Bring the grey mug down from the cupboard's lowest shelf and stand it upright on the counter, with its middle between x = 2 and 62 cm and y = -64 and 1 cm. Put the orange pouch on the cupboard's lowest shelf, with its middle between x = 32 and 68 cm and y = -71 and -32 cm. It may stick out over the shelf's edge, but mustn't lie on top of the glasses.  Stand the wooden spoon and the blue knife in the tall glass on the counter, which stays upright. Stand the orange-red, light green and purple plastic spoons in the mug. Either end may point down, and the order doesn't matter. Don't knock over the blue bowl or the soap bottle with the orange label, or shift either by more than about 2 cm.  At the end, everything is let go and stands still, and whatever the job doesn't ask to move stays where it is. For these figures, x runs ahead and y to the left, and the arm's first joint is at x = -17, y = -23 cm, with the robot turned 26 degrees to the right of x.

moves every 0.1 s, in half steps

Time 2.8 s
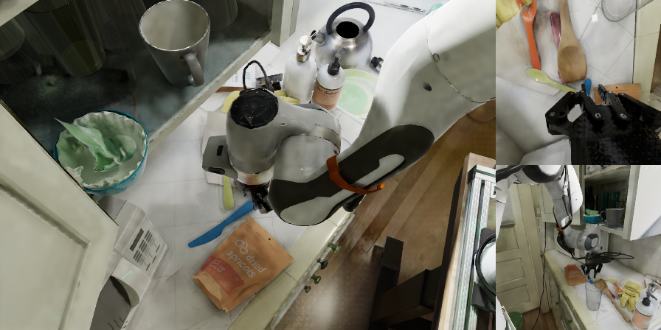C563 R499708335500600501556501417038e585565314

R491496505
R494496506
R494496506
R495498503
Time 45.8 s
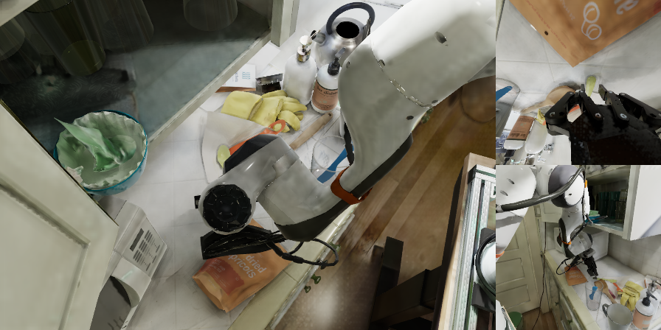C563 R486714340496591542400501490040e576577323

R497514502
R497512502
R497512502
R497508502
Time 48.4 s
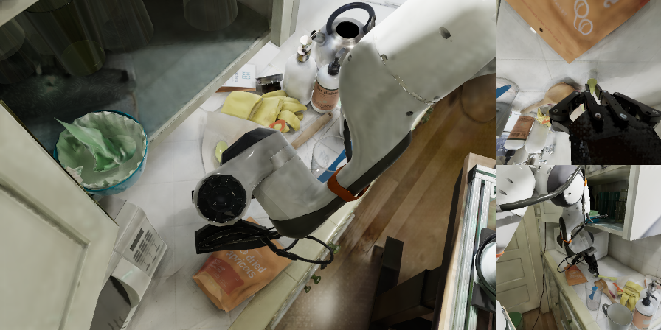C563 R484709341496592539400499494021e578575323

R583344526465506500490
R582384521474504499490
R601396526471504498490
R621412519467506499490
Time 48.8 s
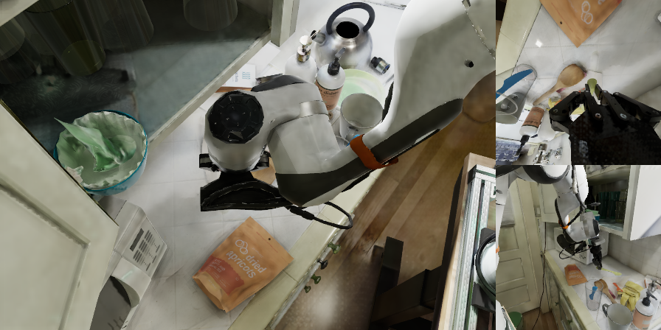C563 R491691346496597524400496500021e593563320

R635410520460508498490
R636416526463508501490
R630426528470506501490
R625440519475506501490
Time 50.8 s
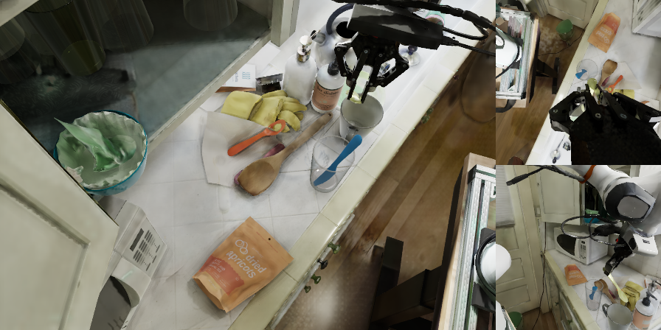C563 R550658366484591461405497532021e618549298

R518480487477502509490
R512486486474502511490
R511488487472504512490
R512488488470506513490
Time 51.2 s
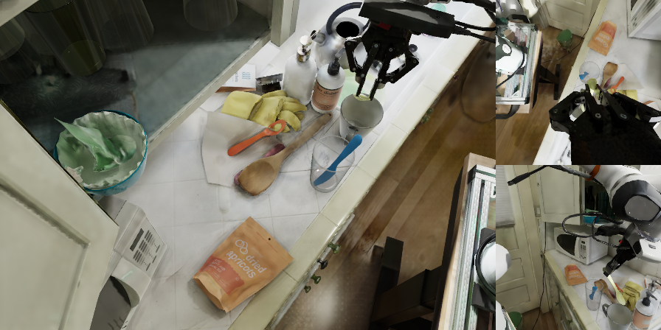C563 R553657366481587454407498536021e619550301

R512488493469506514490
R507488491475504513490
R502494492469508514490
R500496488463510515490
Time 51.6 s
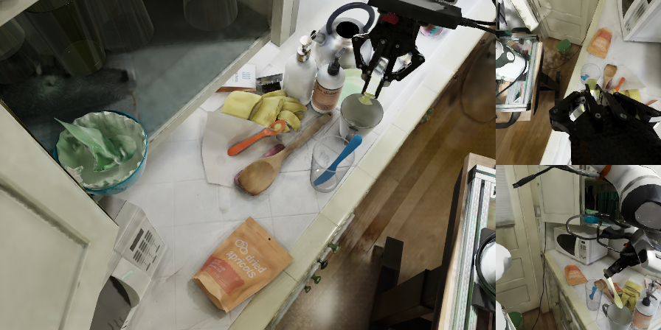C563 R556658367476581446409500541021e619550306

R499496487463510515490
R497494490470506513490
R493492492481502511490
R489486490487500510490
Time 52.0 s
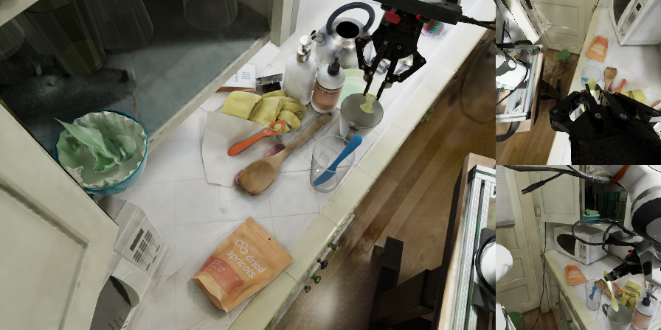C563 R557659368471574440411502545021e619551312

R489480486490498511490
R491480485492498510490
R491480485492498510490
R495486487495498508490
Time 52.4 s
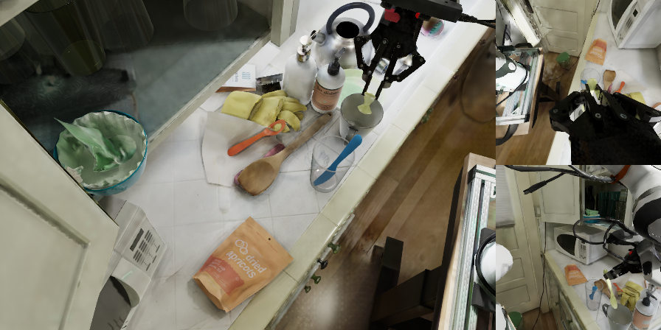C563 R556658366470572438411501545021e619552313

R498490492496498505490
R500496496
hold
hold
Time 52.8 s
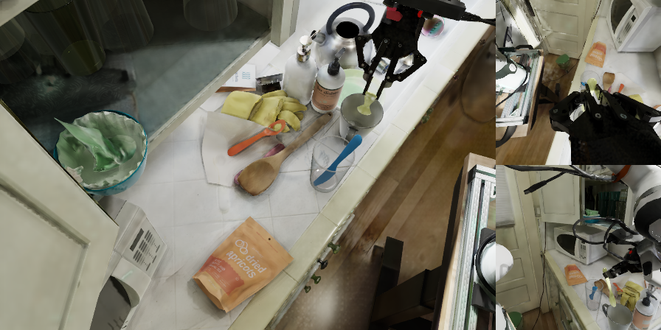C563 R556657366469570436410500544021e620552313

hold
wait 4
R504530507
R506560515
R507568517
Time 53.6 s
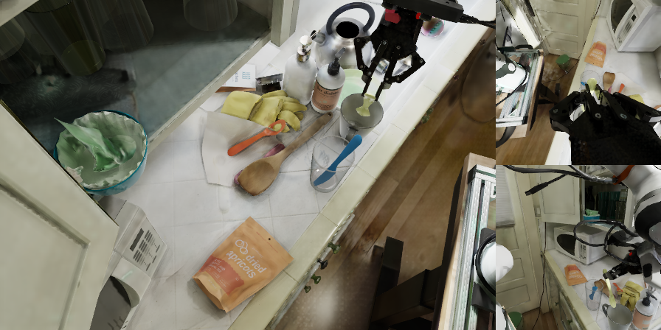C563 R555659366468570436410500544021e619552315

R510588522
R515592521
R517588520
R518568515
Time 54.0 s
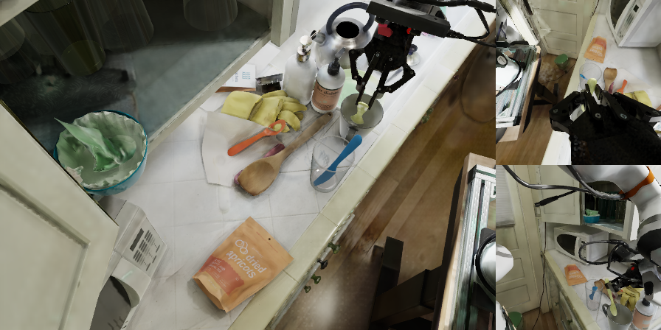C563 R555670369467568435411500545021e619555322

R517558513505498497490
R517550513507498496490
R517546513507498496490
R519544512506496494490
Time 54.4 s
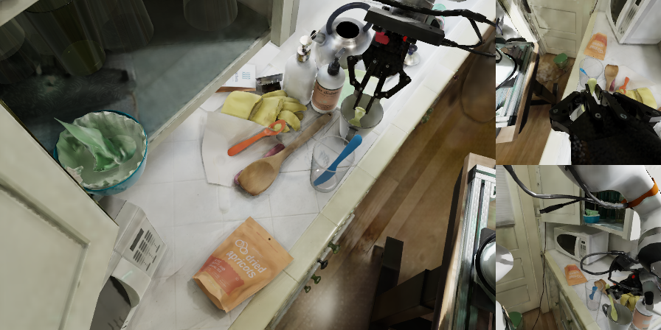C563 R556675370466568435411499546021e619556326

R518542510506496494490
R518540510506496494490
R516538511506496494490
R516536511507496496490
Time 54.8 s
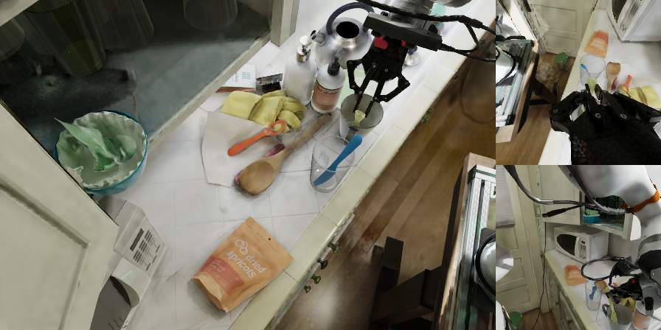C563 R557679370466568435411500546021e618558329

R514534512507496496490
R513528511506498494490
R512522509506498494490
R512518509506496494490
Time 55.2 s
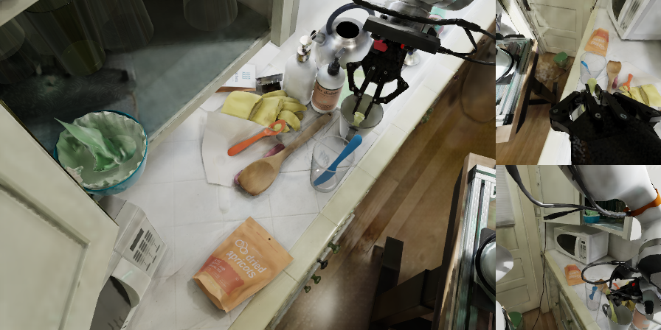C563 R557681371466568435411499546021e618558330

R511516507506496494490
R511516507506496494490
R511516507506496494490
R510514506504498495490
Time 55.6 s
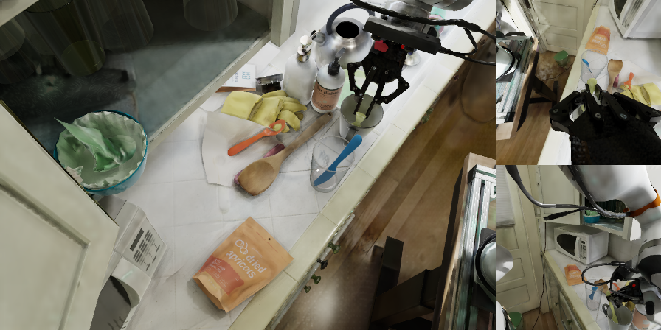C563 R558682371468570436411500545021e618558330

R504510502
R502506499
R499502498
hold
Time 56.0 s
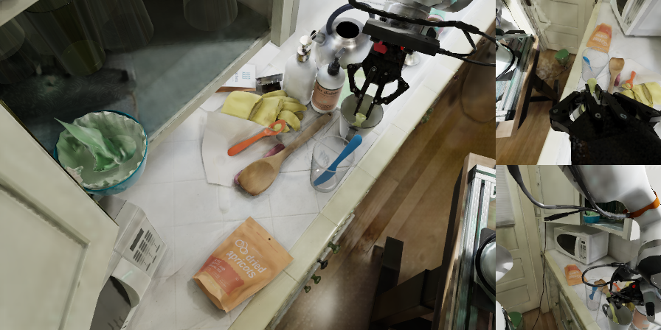C563 R558683372469570436410500544021e618559330

hold
hold
hold
R502498499500500500515
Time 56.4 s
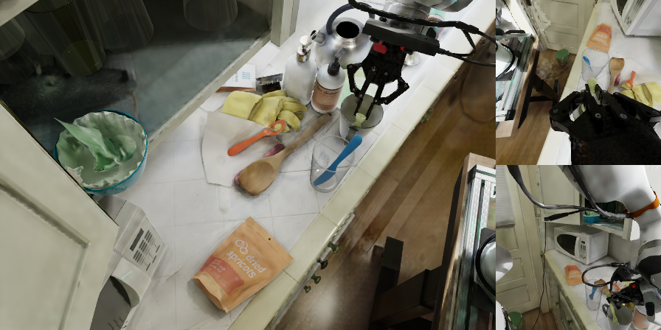C563 R558683372469570436410500544021e618559330

R500498500500500500515
R500498500500500500515
R500498500500500500509
hold
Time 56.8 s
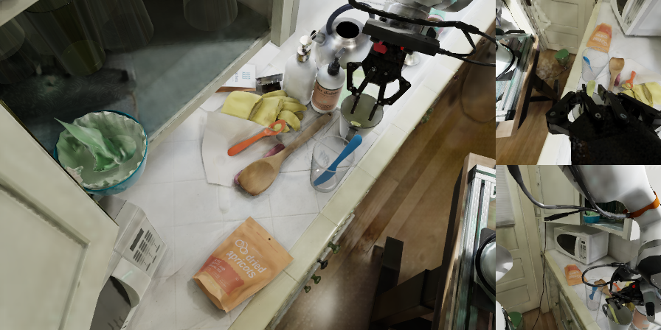C563 R558683372469570436410500544036e618559330

hold
hold
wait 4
R502464522503504501500
R503430545504506500500
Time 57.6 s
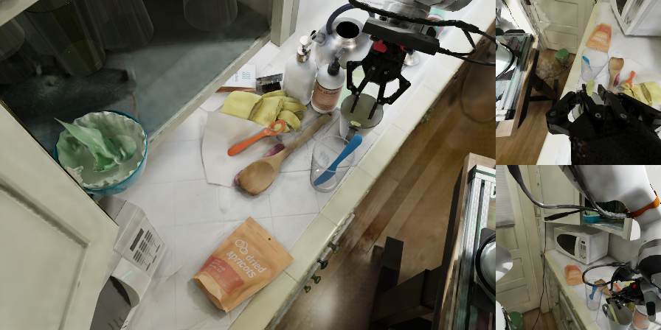C563 R558682373468571437411500545036e618558330

R474438543509516499500
R447458529512524497500
R428484508512528497500
R412514492513530499500
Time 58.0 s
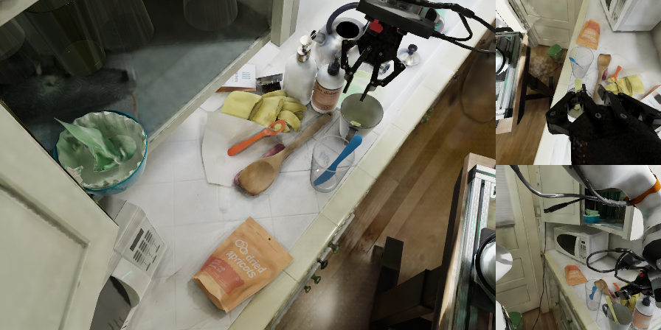C563 R552676380464576446415497553036e617557326

R409536480512532500500
R412550473512532500500
R439540476509526499500
R443542478509528499500
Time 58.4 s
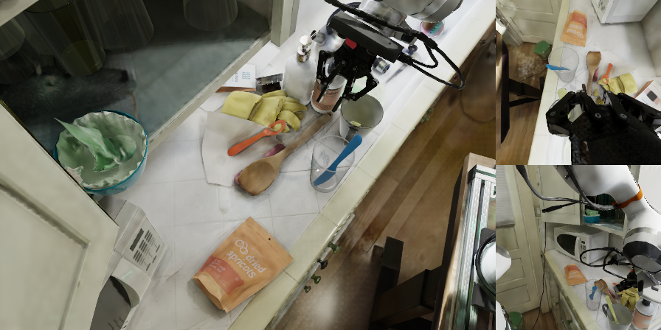C563 R539682378458579456422493562036e614556324

R439544483509530499500
R430552483512532500500
R443544482507526500500
R437544484509528499500
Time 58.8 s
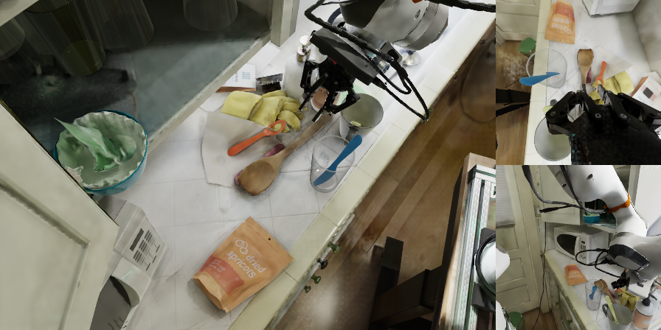C563 R530688376453582466430489570036e611557324

R430542488509532499500
R423542492512536500500
R419534490512538497500
R425528491511536496500
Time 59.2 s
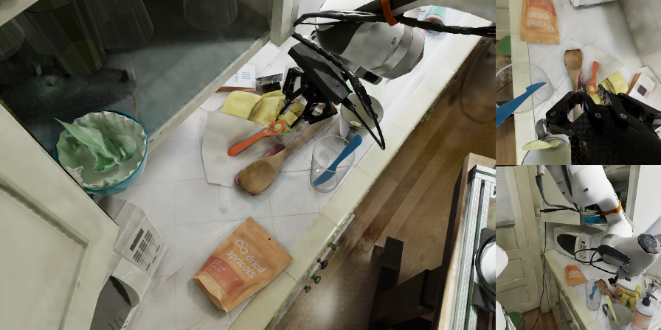C563 R519692376450584480441483579036e607558324

R436520494509534495500
R453514495505528497500
R466520501502526496500
R475528505502524496500
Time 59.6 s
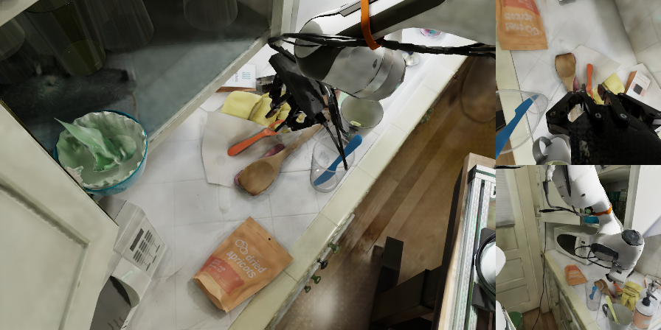C563 R512693375450586491450480584036e603559323

R480532505501522495500
R480534502500520496500
R482532501500518496500
R483530503500516496500
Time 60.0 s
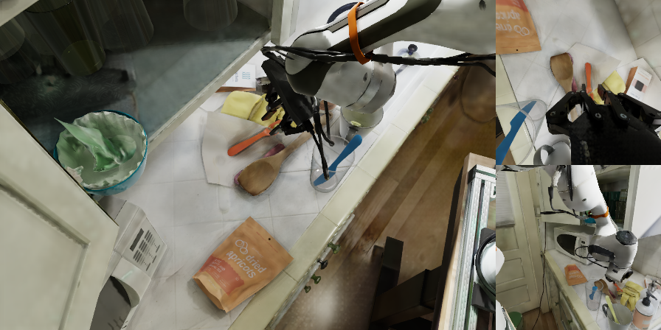C563 R509696375452587496456480588036e601561324

R486530504500516496500
R487530505500514496500
R491526505500512496500
R494520506501508497500
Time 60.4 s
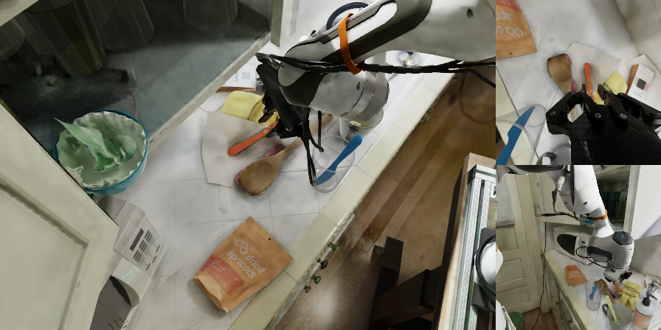C563 R508698374453588499460480590036e599562325

R499516505499506498500
R500514507
R501512506
R500512504
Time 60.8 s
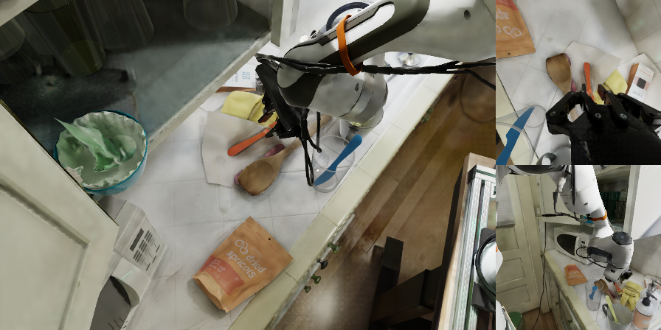C563 R508699375453588499461480590036e598562326

R499512503
R498510501
R498506501
hold
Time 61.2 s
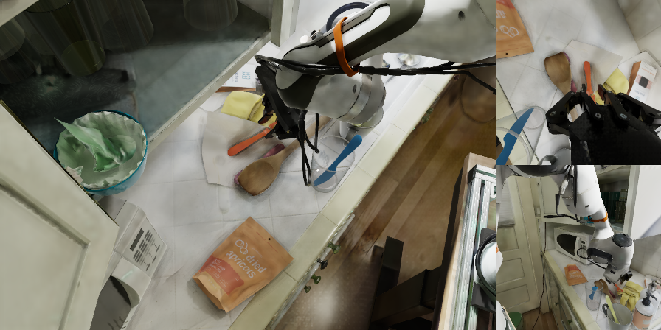C563 R507700375453588499462481591036e597563327

hold
hold
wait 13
R491516501502496499500
R483530503502492499500
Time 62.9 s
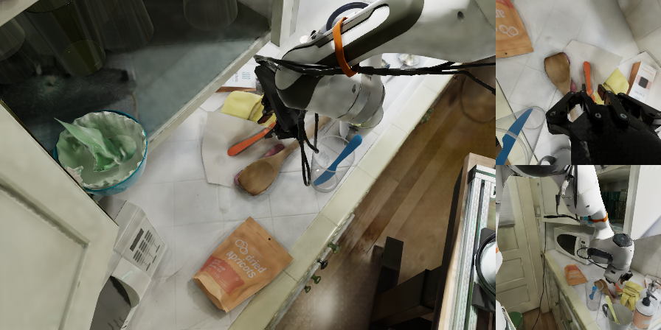C563 R507701375454589499462481590036e597564327

R477540504500490500500
R476540507500492500500
R478544510500494500500
R478542510
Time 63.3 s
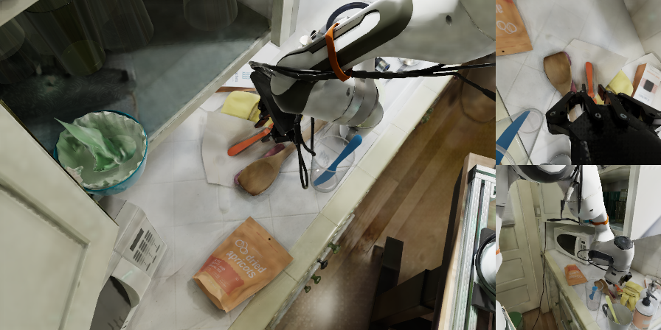C563 R505704375454589497459482590036e595566329

R480538509
R482536508
R483530507
R486528508
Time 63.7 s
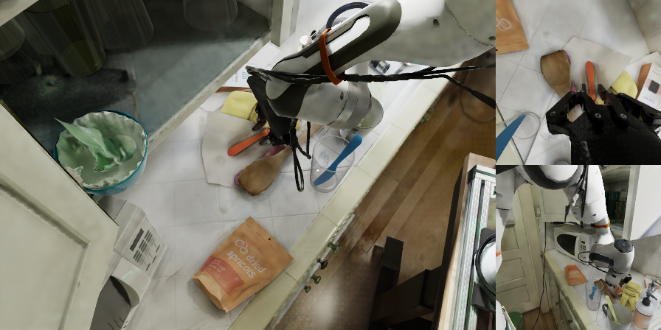C563 R504708375455589497459482590036e593568332

R485528506
R485524506
R484522505
R486518504
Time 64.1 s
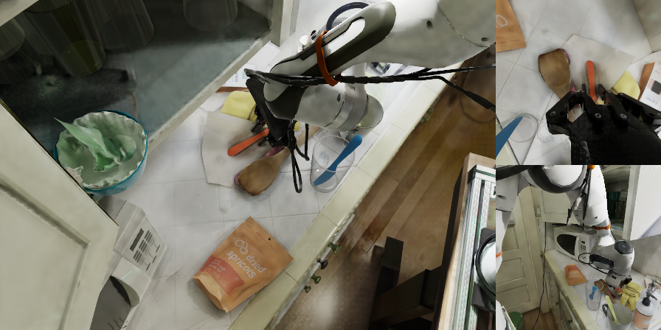C563 R504710375455589497459482590036e592570333

R489514504
R489512504
R489510504
R490510503
